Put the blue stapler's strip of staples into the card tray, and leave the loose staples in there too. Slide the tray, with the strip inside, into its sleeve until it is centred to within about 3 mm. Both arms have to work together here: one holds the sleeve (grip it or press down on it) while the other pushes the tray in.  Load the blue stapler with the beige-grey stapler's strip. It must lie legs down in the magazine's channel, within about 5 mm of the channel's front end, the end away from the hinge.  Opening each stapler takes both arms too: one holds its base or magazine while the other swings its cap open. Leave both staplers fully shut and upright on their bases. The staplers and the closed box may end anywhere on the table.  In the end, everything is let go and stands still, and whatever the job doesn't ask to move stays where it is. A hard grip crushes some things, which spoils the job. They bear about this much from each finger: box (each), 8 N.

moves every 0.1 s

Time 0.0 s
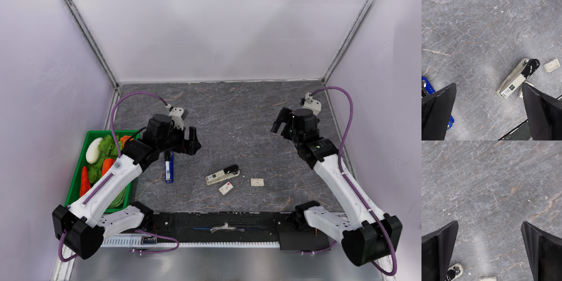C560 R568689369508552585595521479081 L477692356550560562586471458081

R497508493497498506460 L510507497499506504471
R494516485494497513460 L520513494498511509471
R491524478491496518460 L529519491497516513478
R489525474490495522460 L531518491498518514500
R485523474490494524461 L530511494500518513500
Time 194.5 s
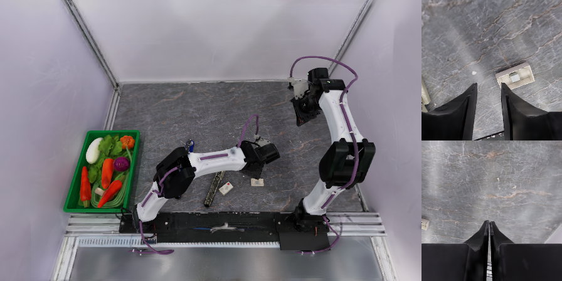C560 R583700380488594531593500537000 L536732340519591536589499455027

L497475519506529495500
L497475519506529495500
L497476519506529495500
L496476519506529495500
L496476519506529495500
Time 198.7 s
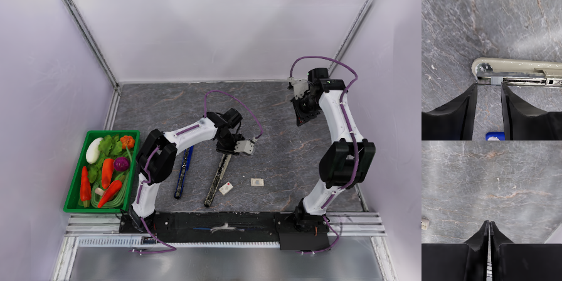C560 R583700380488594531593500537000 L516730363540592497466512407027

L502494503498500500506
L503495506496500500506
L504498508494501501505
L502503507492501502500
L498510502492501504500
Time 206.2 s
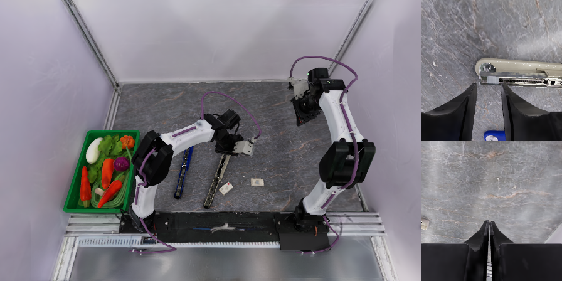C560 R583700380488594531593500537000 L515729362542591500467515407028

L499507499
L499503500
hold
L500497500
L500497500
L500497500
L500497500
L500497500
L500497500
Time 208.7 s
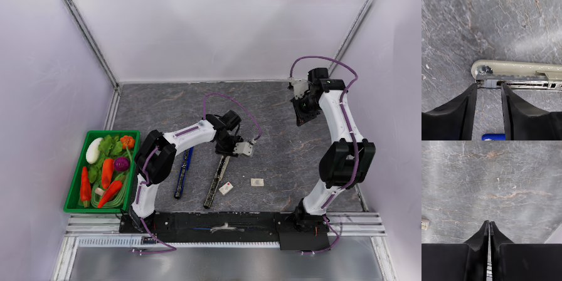C560 R583700380488594531593500537000 L515732362540592498467512406027

L499507499499500501491
L499507499499500501493
L499507499
L499506499
L499505499
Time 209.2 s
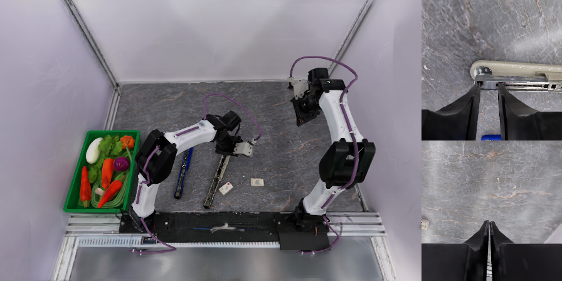C560 R583700380488594531593500537000 L514733361539592497467511406020

L500503499
hold
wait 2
L499501500500500500490
L500501500500500500490
L500501500500500500493
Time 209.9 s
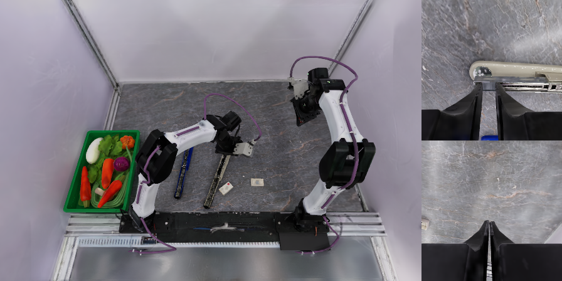C560 R583700380488594531593500537000 L514733361539592497467511406014

hold
hold
hold
L500501500500500500506
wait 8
L499498499
L500496500
L500494500501501500500
L500491500
L500489500502501500500
L500487501
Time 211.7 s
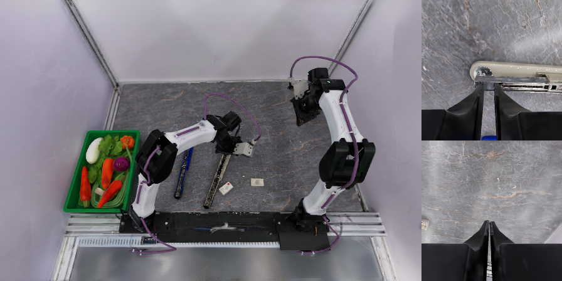C560 R583700380488594531593500537000 L515733362539592497467511406010

L500483501
L500479501
L500469501
L500461502
L487464507503499499500
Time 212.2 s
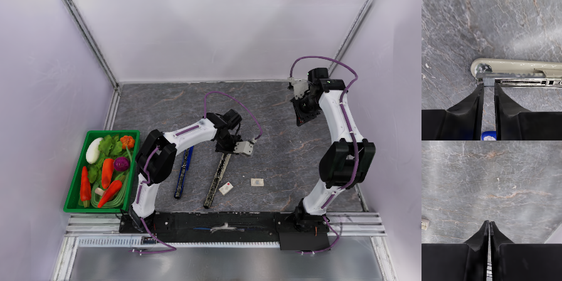C560 R583700380488594531593500537000 L515730362539592497467510406010

L471470511503497499500
L464476512503496499500
L455480515503494499500
L454483517503494499500
L456486515503495498500
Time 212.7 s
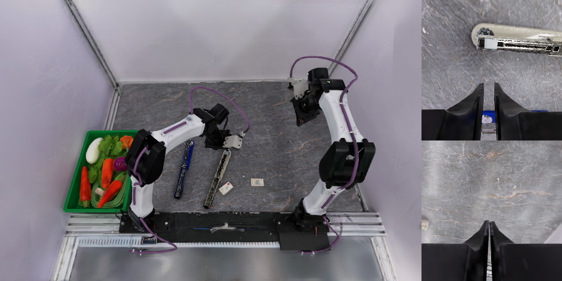C560 R583700380488594531593500537000 L501727366538593500474510404010

L457486516504496498500
L457486517504496497500
L460485517505496496500
L462485517505497495500
L467486515505497496500
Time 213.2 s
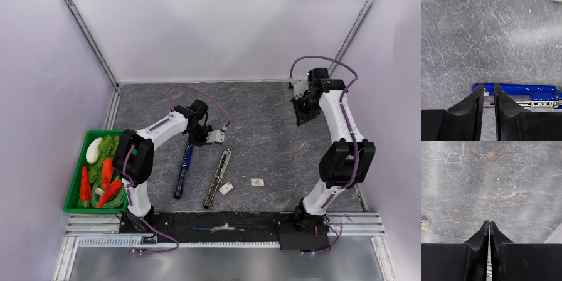C560 R583700380488594531593500537000 L484728371537593503483510402010

L473486514505498496500
L480486511504499496500
L485490508503500496500
L489493506503501497500
L491495504502501497500
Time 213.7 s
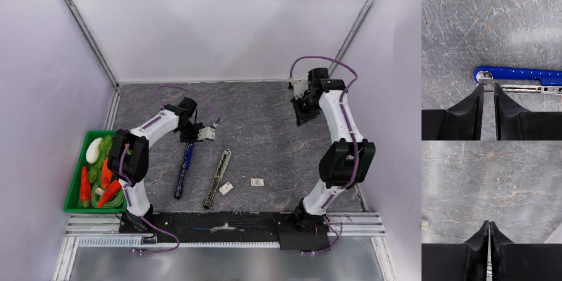C560 R583700380488594531593500537000 L477729375538593505486511402010

L493495503502501497500
L493495504502500497500
L493496504502500498500
L493497504
L494497504
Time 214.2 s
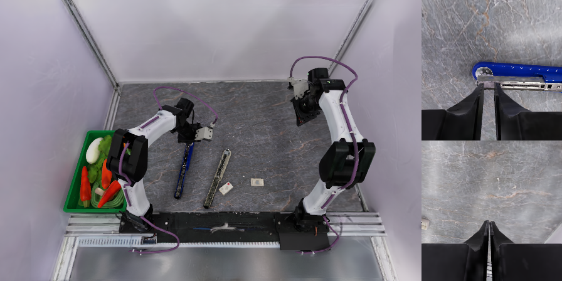C560 R583700380488594531593500537000 L474731375538592506487511402010

L495496503
L497495502
L498494502
L499494501
L499494501
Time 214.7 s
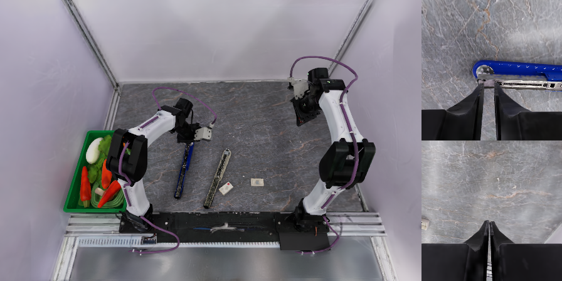C560 R583700380488594531593500537000 L473731376538592506487512402010

L499494501
L499494501
L499494501
L500494500
L501494500
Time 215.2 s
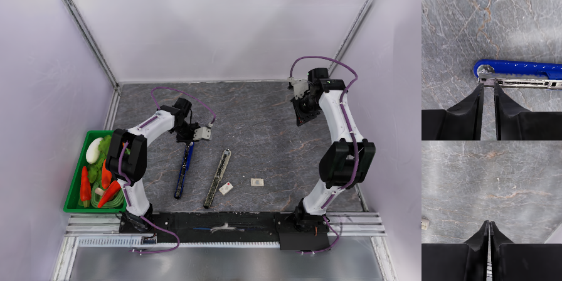C560 R583700380488594531593500537000 L473731376539592506486512402010

L501495499
L500497499
hold
hold
hold
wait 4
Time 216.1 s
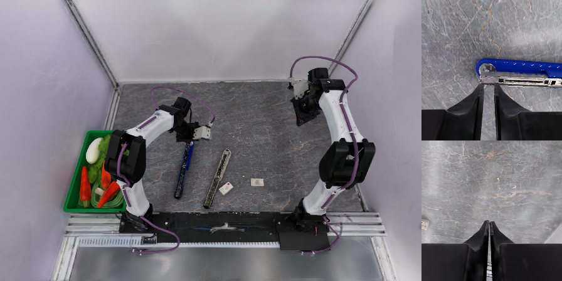C560 R583700380488594531593500537000 L473729376540592507486514402010

L513496494499501500517
L526490490499503500517
L530489489499504500513
L539488489500504499500
L541488492502503499500
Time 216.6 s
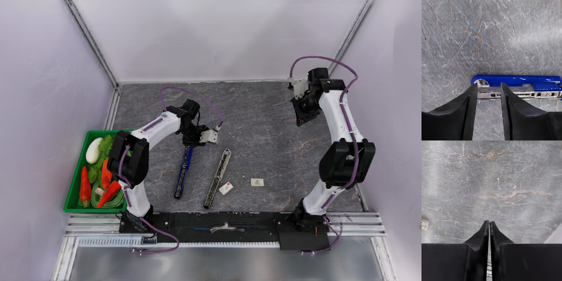C560 R583700380488594531593500537000 L480728372540592503480512403026

L543491493502502499500
L545493493502502499500
L547494493502503500500
L546498494501502500500
L543501496501502501500
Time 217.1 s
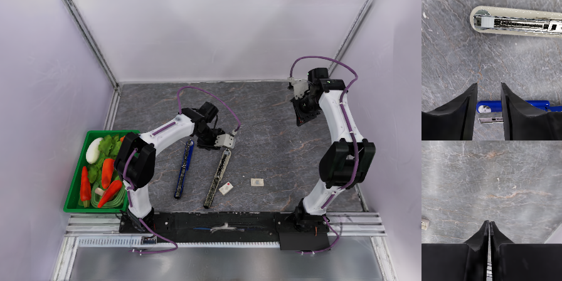C560 R583700380488594531593500537000 L498724365543590500472513405026

L538503496501501501500
L532503498501500502500
L527502500502499502500
L522505503502499502500
L516509503501499503500
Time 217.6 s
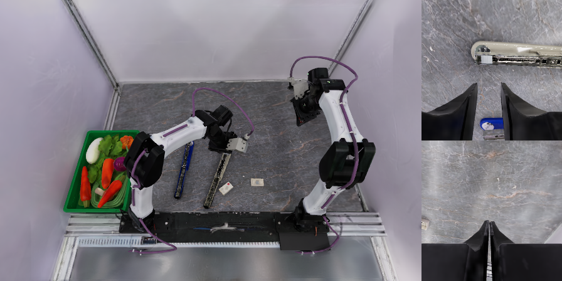C560 R583700380488594531593500537000 L509724362543590498468513406026

L513511504501498503500
L512512505501498503500
L512510505501498502500
L513508506
L513508506502499501500
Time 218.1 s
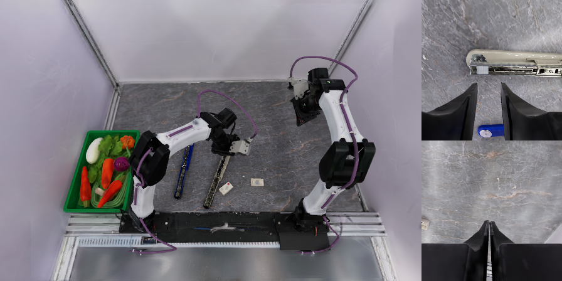C560 R583700380488594531593500537000 L511728360541591495467510406026

L513507507
L512506508503499501500
L511504509503498500500
L509503510504498500500
L509502510504498500500
L509502510504498500500
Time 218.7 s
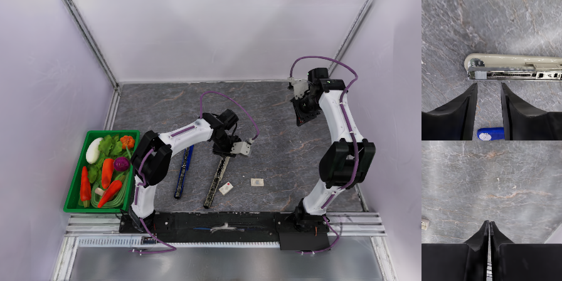C560 R583700380488594531593500537000 L512729359540591495467509406026

L509502510504498500500
L508502509503499500500
L505502507
L502501504
hold
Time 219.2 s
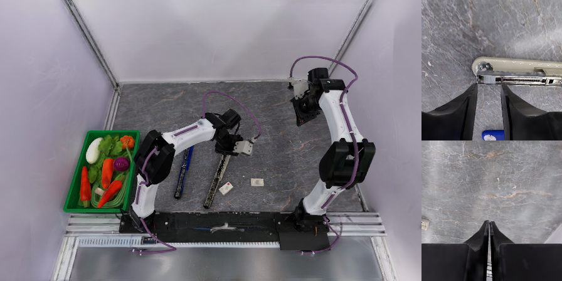C560 R583700380488594531593500537000 L514730362540592498468512406026

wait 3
L499502499
L499506499499500501500
L499509498
L498511497497500502500
L498511498497500502500
L497512497497500503500
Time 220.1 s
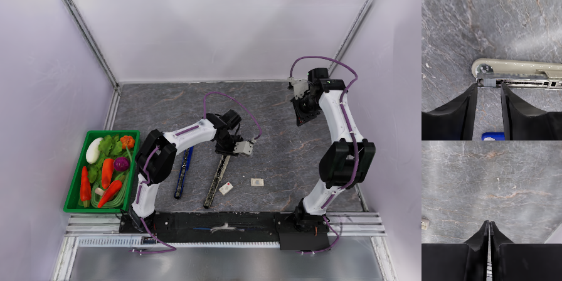C560 R583700380488594531593500537000 L514732362539592497468511406026

L497511496497500503500
L498507497
L498505497
L497504497
L497504497498500501492
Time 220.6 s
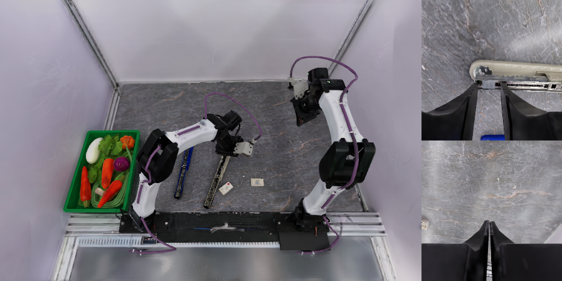C560 R583700380488594531593500537000 L514733362538592496468510406026

L497504497498500501492
L497504497498500501493
L498504496
L498503496
L498502497
L498502497
L498502497
L498502497
L498502497
L499502497499500501491
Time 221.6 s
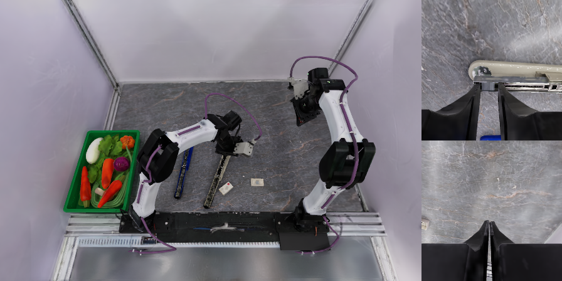C560 R583700380488594531593500537000 L514734362538593496468509406019

L499502497499500501491
L499501497499500501493
L498501499
L499501499
hold
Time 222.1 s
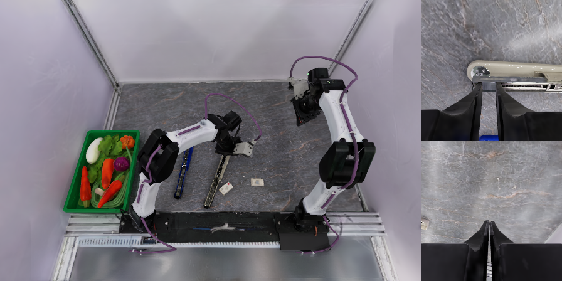C560 R583700380488594531593500537000 L514734361537593495468508406014

L500501499500500500506
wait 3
L500497500
L500495500
L500493500
L500491500
L500488500
L501486501
L502482502
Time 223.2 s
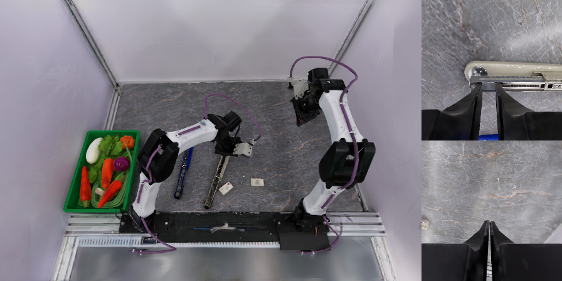C560 R583700380488594531593500537000 L513734361536593494468507406014

L503477503
L504478503
L504480503
L505483504502500497500
L505483505502500497500
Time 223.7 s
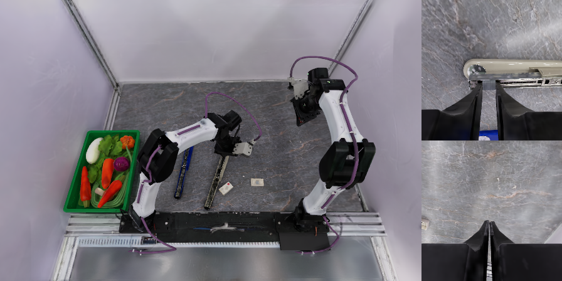C560 R583700380488594531593500537000 L512733360534594493468504405014

L506483505502500497500
L506485505503500497500
L504490503502500497500
L502494501
L502494501
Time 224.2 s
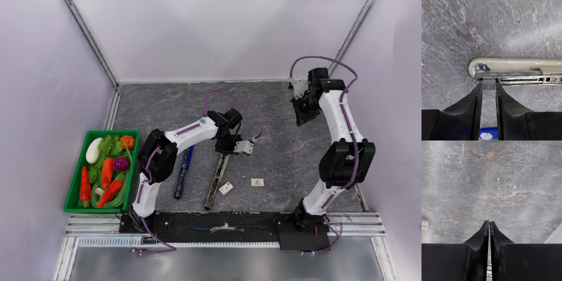C560 R583700380488594531593500537000 L513730361536593494468506405014

L501494501
L501496501
L501498501
hold
L500502501
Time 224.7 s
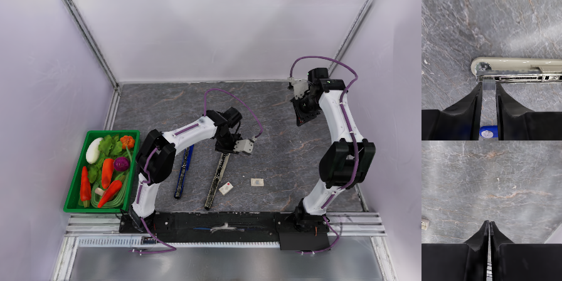C560 R583700380488594531593500537000 L514728361537593495468507406014

L500502501
L500502501
L501502500
L501502500
hold
L500502501
L500502501
L499493500
L499484499
L485483505500498500500
L471484510501496500500
L465489511501496500500
L454495513501495501500
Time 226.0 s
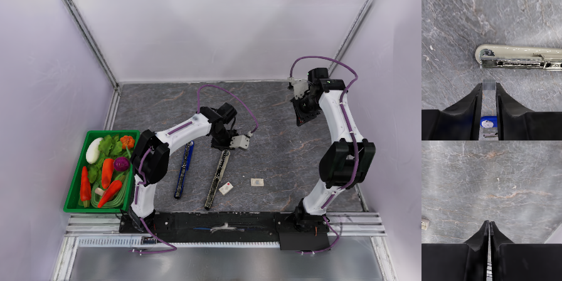C560 R583700380488594531593500537000 L508724364539592498472509404014

L453500514502495501500
L455504513501496501500
L455503515502496499500
L456501518503497498500
L457501516504497498500
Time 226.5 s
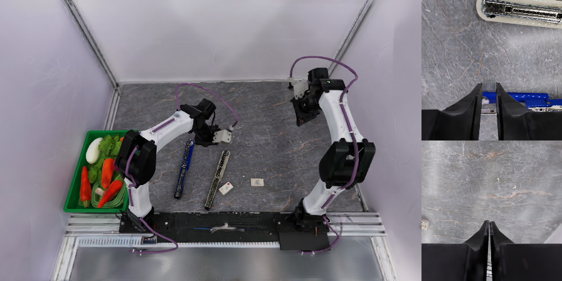C560 R583700380488594531593500537000 L491725369539592502481510402014

L460500516504497499500
L465501514503498499500
L470502512503499499500
L475504508
L480507504501500500500
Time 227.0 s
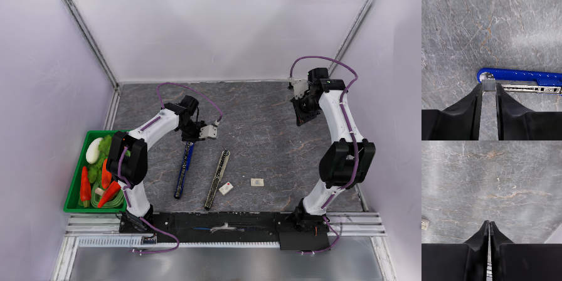C560 R583700380488594531593500537000 L479725375540592507486513402014

L485509502
L488510502499501500500
L488510501
L489509502
L489511501499500501500
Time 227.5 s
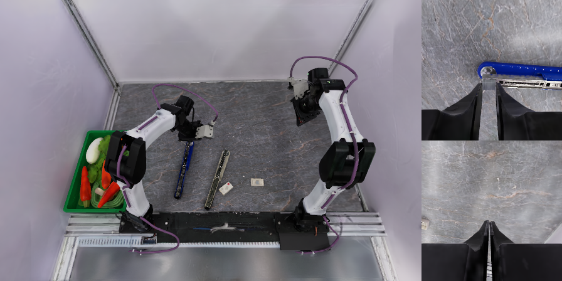C560 R583700380488594531593500537000 L475726376540591508487514402014

L489513500
L490513499
L491511499
L493510499
L494509498
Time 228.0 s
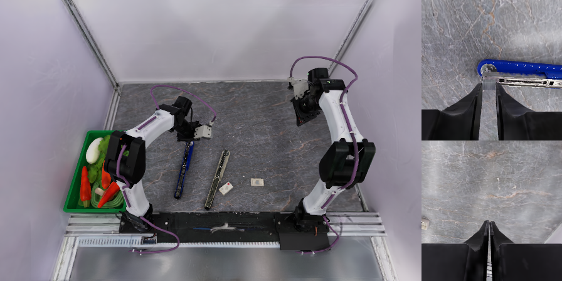C560 R583700380488594531593500537000 L474728377540591508487515402014

L494509498
L494509497
L494509497497500501500
L495508497497500501500
L497506498
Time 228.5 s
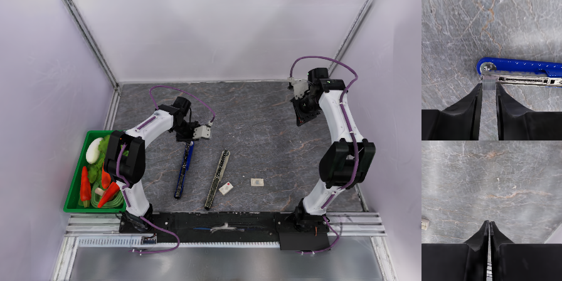C560 R583700380488594531593500537000 L473728377540591508487514402014

L499506498
L500505497
L500504497
L499501498
hold
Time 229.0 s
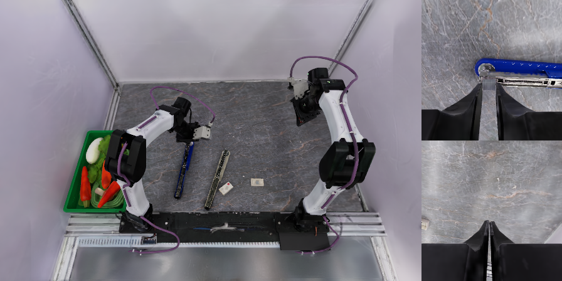C560 R583700380488594531593500537000 L473730376540592507487513402014

hold
hold
L500503499498499501500
L500505499497499501500
L500505500
L500502501
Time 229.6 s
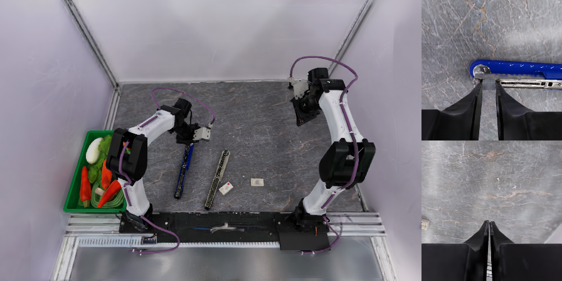C560 R583700380488594531593500537000 L472732375538592504487509401014

L501499503
L501499504
L501501504
L501503504
L501503504
L502502504
L501502504
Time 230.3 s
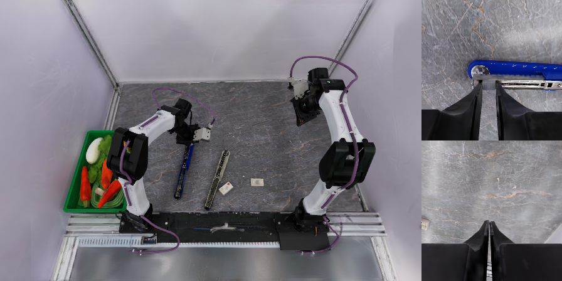C560 R583700380488594531593500537000 L472733375538592503487508401014

L500502504
L500503504
L499502505
L499502505
L499502506
L500503505
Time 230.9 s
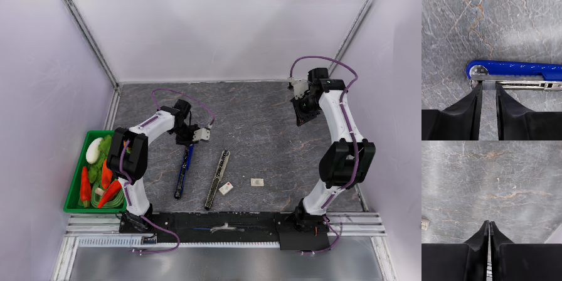C560 R583700380488594531593500537000 L472733375538592503487508401014

L501504505
L501504505
L501503505
L501502505
L501501505
L501501505
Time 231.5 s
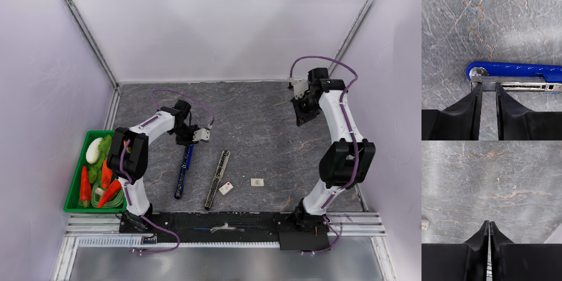C560 R583700380488594531593500537000 L472734375539592503488508401014

L501501505
L501501504
L500501503
hold
hold
